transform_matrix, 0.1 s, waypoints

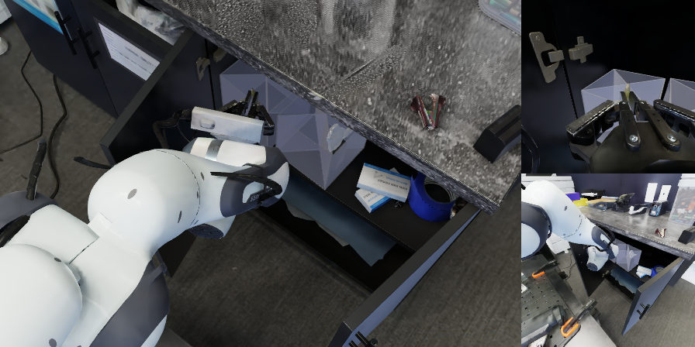R 801 250 -208, 88 44 -18, 44 -90 0, 7. Camera 292 -200 733, 36 30 -88, 64 -77 0
matrix: 0.159 0.443 0.882 0.801 0.077 -0.897 0.436 0.250 0.984 -0.002 -0.176 -0.208; gripper: 0.007

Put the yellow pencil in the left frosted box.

matrix: 0.149 0.444 0.884 0.802 0.074 -0.896 0.437 0.250 0.986 0.001 -0.166 -0.207; gripper: 0.005
